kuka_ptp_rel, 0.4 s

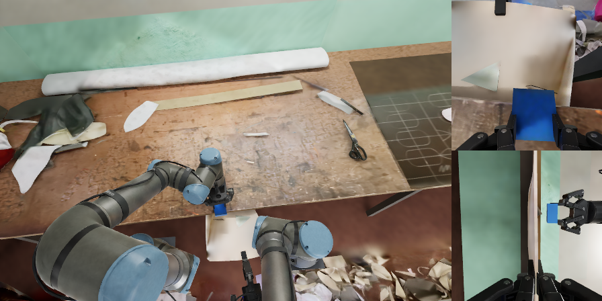R joints 77 -136 -133 -91 70 90, -5 -67 -30, 99 14 2, -2 0 100, 4. L joints -115 -85 -138 -60 81 148, 187 23 41, -29 -4 -96, -14 99 0, 44. Camera -128 -5 1039, 51 -1 -86, -6 -100 -2

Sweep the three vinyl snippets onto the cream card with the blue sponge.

R: PTP_REL {A1 0.82, A2 -0.10, A3 2.00, A4 -1.88, A5 0.83, A6 -0.03}
R: GRIP(0.0)
L: PTP_REL {A1 -0.28, A2 -10.76, A3 14.49, A4 -3.89, A5 0.20, A6 0.97}
L: GRIP(3.6)
